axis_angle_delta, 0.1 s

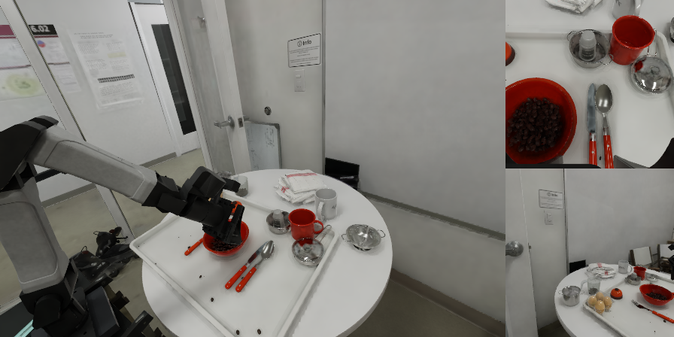R 375 -100 138, 64 2 -76, 8 -100 5, 58. Camera 135 -518 575, 59 68 -44, 69 -70 -15

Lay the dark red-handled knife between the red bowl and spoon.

position: -3.0 4.4 4.4; rotation: 0.53 0.00 -0.85 4.1; gripper: 7.3
